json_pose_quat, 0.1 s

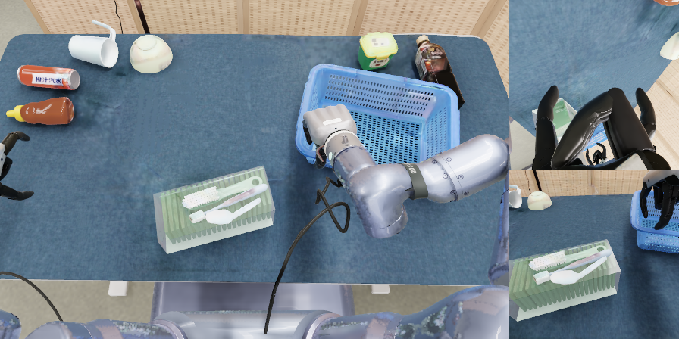R 377 -132 144, -11 37 -92, 98 17 -4, 49, tips -32 92 118, -50 130 136, -46 76 90, -56 72 72, -63 75 50. L 348 435 158, 40 -53 -75, 89 5 45, 96, tips 30 74 132, 43 155 136, 39 78 82, 46 78 64, 56 80 46. Camera -2 -6 795, 47 -1 -88, -2 -100 0
{"right": {"position": [0.377, -0.132, 0.144], "rotation": [0.164, -0.634, -0.748, -0.110], "gripper": 0.049, "thumb": [-0.032, 0.092, 0.118], "index": [-0.050, 0.130, 0.136], "middle": [-0.046, 0.076, 0.090], "ring": [-0.056, 0.072, 0.072], "little": [-0.063, 0.075, 0.050]}, "left": {"position": [0.348, 0.435, 0.158], "rotation": [0.355, 0.689, 0.631, -0.033], "gripper": 0.096, "thumb": [0.030, 0.074, 0.132], "index": [0.043, 0.155, 0.136], "middle": [0.039, 0.078, 0.082], "ring": [0.046, 0.078, 0.064], "little": [0.056, 0.080, 0.046]}}

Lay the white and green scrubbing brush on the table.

{"right": {"position": [0.370, -0.112, 0.146], "rotation": [0.172, -0.636, -0.747, -0.093], "gripper": 0.041, "index": [-0.050, 0.129, 0.136]}}
